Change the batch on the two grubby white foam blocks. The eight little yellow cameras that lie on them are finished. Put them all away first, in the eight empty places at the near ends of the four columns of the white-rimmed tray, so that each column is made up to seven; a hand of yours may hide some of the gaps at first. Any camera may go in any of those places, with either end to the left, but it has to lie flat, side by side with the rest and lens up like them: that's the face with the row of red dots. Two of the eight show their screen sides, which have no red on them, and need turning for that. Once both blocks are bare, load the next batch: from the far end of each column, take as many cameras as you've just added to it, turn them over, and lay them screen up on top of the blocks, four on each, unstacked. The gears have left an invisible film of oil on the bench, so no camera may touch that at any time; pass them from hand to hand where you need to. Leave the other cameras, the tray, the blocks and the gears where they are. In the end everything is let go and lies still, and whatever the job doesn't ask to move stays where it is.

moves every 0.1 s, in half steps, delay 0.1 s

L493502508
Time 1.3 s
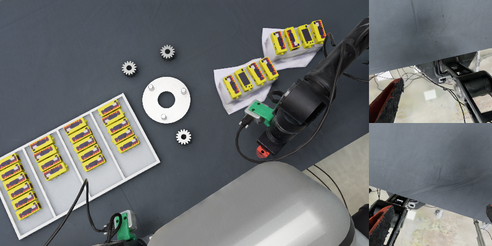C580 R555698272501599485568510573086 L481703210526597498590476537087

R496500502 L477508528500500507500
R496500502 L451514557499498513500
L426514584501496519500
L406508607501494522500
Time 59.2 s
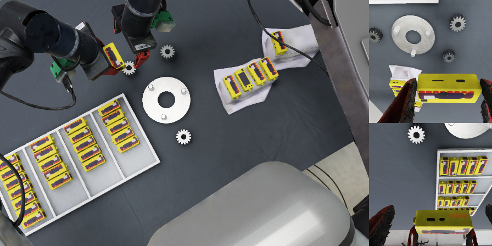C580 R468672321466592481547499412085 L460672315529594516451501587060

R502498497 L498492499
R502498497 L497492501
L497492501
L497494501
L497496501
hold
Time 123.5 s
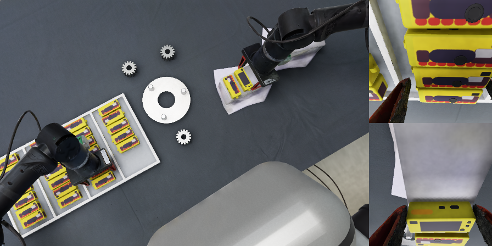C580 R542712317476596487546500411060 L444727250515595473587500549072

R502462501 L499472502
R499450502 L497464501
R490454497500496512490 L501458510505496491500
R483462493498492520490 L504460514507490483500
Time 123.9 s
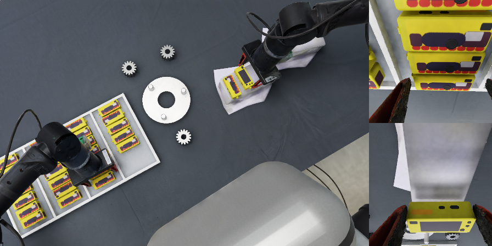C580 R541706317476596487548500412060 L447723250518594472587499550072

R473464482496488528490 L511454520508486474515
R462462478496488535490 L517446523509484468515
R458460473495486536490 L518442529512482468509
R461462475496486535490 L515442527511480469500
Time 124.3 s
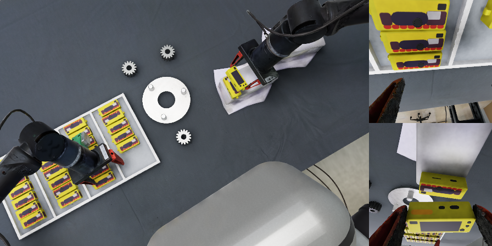C580 R534699313459589482555508417060 L453715253539590478580479556085

R459462474494486534490 L516442528509480468500
R460462473494484534490 L518444529509480468500
R459464474494484534490 L518444529509480468500
R459466474494486534490 L517444526509480468500
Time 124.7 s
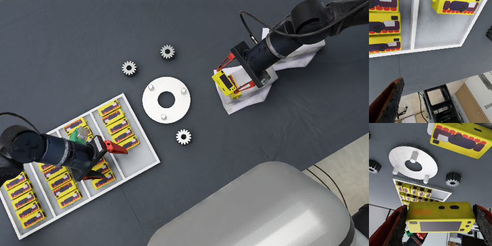C580 R525691308441576473561521424060 L459704258561578489565458564086

R458466476493488535490 L517446526509480468500
R458466476493486535490 L520446525507482467500
R457466475493486533490 L520446525508482466500
R454466476493486533490 L522448526508480466500
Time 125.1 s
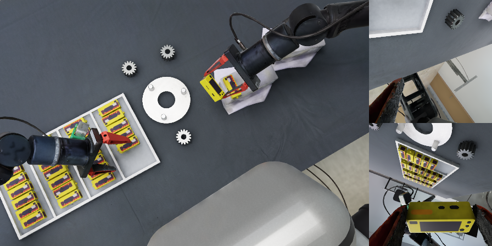C580 R517684303428559464563534430060 L465693263579561502544441568086

R454466476494486534490 L521450524507480467500
R454466476493486533490 L525450521507482467500
R455466474493486533490 L528450519508482466500
R452466475492486534490 L529450517507482465500
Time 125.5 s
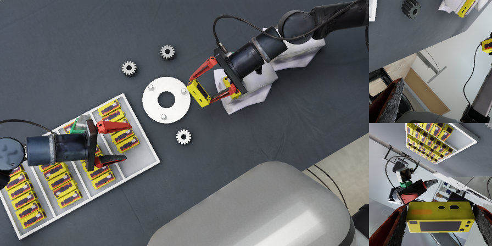C580 R509677298421539454561547436060 L470682270590540516519429567086

R455466474492486534490 L528452516506484466500
R454466476491486532490 L529452517506484466500
R453466473491484532490 L530452520507484465500
R454466471493484533490 L529452517507484465500
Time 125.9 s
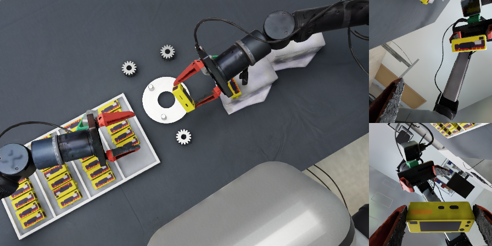C580 R500670293419517444554560440060 L476671275594515529493423564086

R454466471493482533490 L531454518507484465500
R454466471493482533490 L534452517505484464500
R462472478493486528490 L530464513505488468500
R474480481495486525490 L525476505504490472500
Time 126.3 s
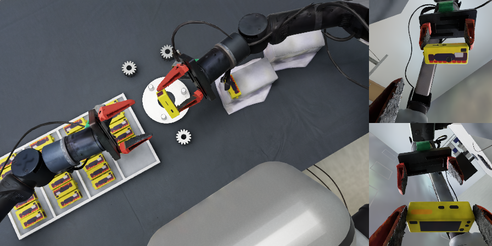C580 R492663288424497435545570444060 L481661279591491541467425557086

R489490491496492514490 L515490502500494484500
R494498499 L509500496497500494500
L505500496
R500498504 L504498498
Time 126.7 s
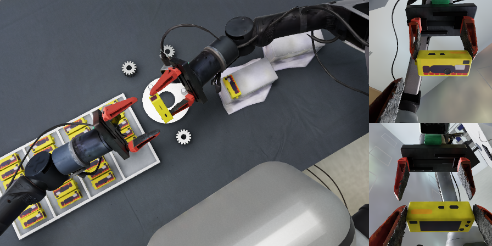C580 R489662286428490431542572445060 L483659280588482544458428555086

R501498503 L504498498
L504498498
hold
hold
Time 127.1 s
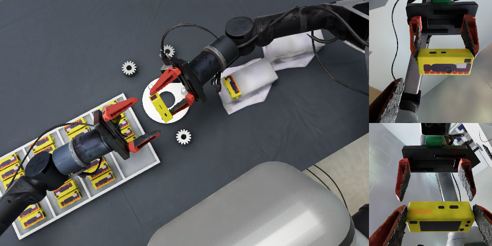C580 R489662286428490431542572445060 L483659280588482544458428555086

hold
L513500510
L533502526499500497500
L542500531499502495500
L529500521
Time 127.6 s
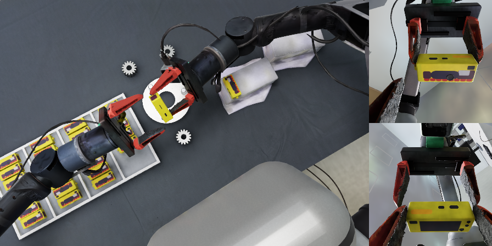C580 R489662286428489431542572445060 L487659282588481543457428555086

L511502509
L498502503
L494504503
L494504503
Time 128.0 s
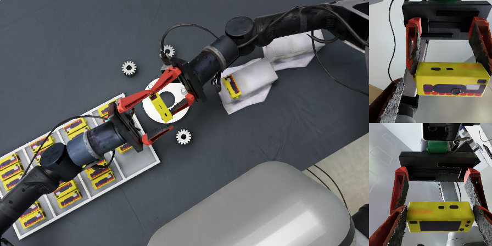C580 R489662286428489431542572445060 L490658283588480542457429556086

L495502504
L495502504
L496502502
hold
hold
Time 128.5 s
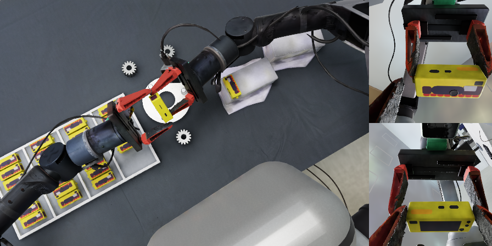C580 R489662286428489431542572445060 L490659284588480543457429556086

hold
L500500500500500500461
L500500500500500500461
L500500500500500500473
L500500500500500500487
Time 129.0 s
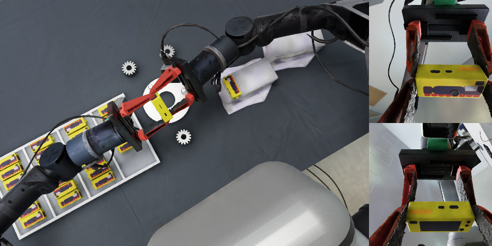C580 R489662286428489432542572445060 L490659284588480543457429556060

L500500500500500500487
L500500500500500500488
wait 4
R500500500500500500527
R502500501500500500527
R502500501500500500520
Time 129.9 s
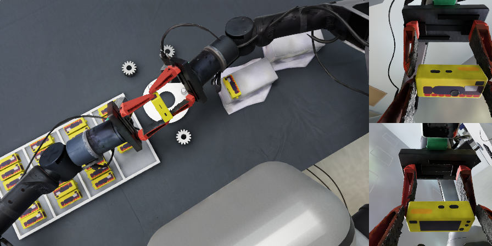C580 R489661286428489431542572445074 L490659284588480543457429556060

R502500501
R508500507 L491500495
R516498512 L482502487
R522506517501506491500 L478512485499504509490
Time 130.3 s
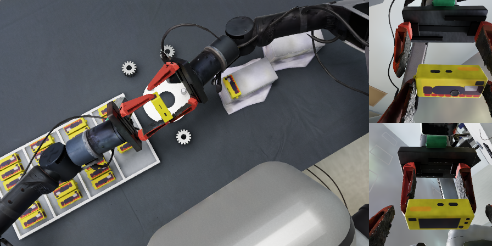C580 R490661286429489431542572445085 L489659284588480543457429556060

R525514521501510482500 L478520485498506520490
R520510514502508485500 L483516493501504519490
R518512513501508487500 L484512495501504519490
R518516513500510484500 L487518495500508521490
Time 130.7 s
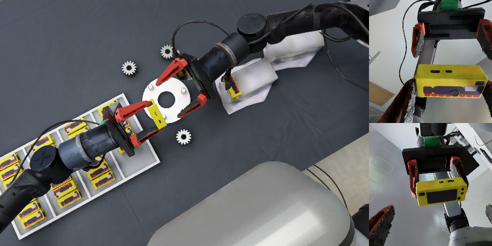C580 R494664289425495434546568443085 L486663281591489540465427559060

R523518513502510480500 L485522494500508523490
R519514511502508485500 L488516497500506521490
R518514513504508486500 L489516496500506521490
R518516513503510483500 L487520495501508522490
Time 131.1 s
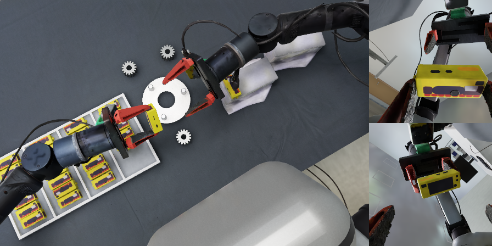C580 R497668291421505438551562440085 L485668280593502535478425562060

R522516515503510483500 L485522494500508523490
R518512513501508487500 L488516497498506520490
R517512514502508485500 L489516496501506519490
R518514513503510483500 L487520495501508522490
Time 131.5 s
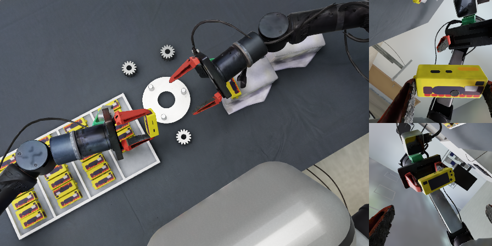C580 R501671293419514442554556438085 L483673278594516530492424565060

R522516515503510483500 L487522495498510524490
R518512513503508488500 L489516498500508521490
R517512514503508488500 L491514499501508519490
R518514513502510485500 L494520494500508521490
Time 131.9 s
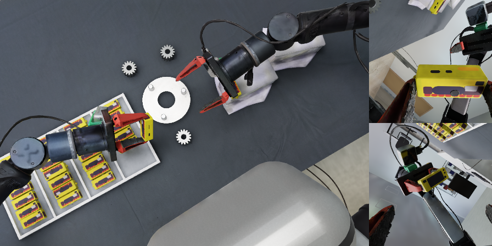C580 R504675295419523446557551436085 L481678277592528526504425566060

R522516515503510483500 L493522496500508523490
R518510513504508486500 L495516497501508519490
R515510513504508486500 L495514497499510518490
R516512512502510485500 L494518494499510522490
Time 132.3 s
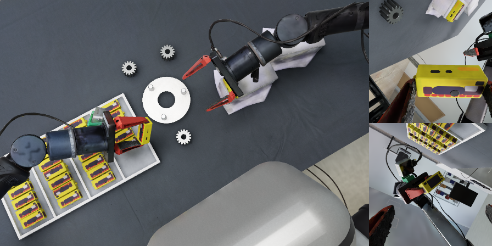C580 R508679297419534452559544432085 L479684275589542520518428567060

R520514514503510483500 L492522498500510523490
R516510512503508488500 L495514497501508519490
R516510512503508488500 L497516498499508518490
R519514511500508484500 L493520496500510521490
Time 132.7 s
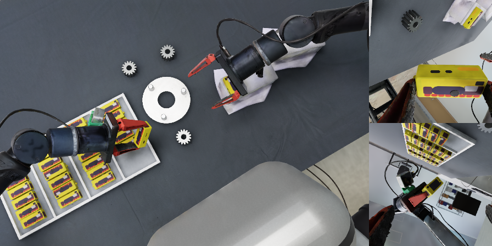C580 R511682299421543457559538429085 L477689274583554515531433567060

R523514513503508483500 L495522497499510522490
R517510510503506488500 L497516498499508518490
R518510508503506488500 L497514498501508519490
R519514511501508482500 L493520496499510522490
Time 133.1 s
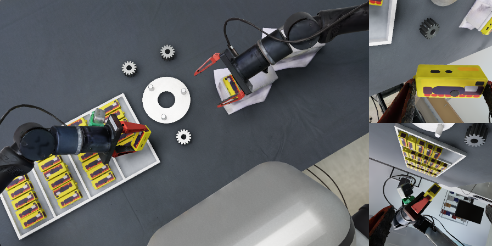C580 R514686301424551461559532426085 L475694272576564509543439567060

R521516512502508480500 L493522496498512524490
R515510511503506488500 L498514499499510518490
R516510509503506488500 L498514499501508519490
R519514511502508485500 L493520496500508521490
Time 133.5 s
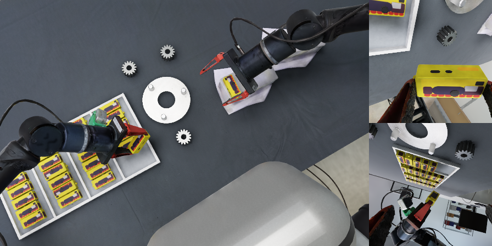C580 R518689303428560465559525423085 L473699271567574504555448566060

R521514512503510483500 L494522494499512522490
R516510509502508485500 L499516497499510518490
R516510509501506487500 L499516497499510518490
R517514510502508485500 L496520495500510521490
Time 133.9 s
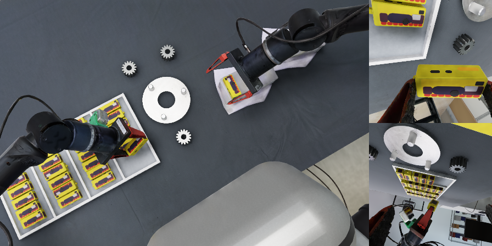C580 R522693305434569469557519420085 L471704270556583499564457564060

R521516512503508483500 L497524494499510522490
R516510509503506488500 L501518494499510518490
R514510508501506487500 L502516497500510516490
R516510509501506487500 L500518496500508516490
